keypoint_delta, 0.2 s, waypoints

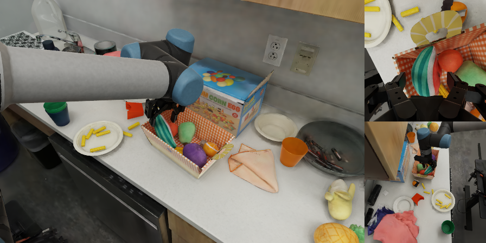R -64 552 605, -21 98 -2, 86 20 48, 68. Camera 672, 0 68 74, 100 0 0

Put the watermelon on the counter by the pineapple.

R498522499497499498505501502
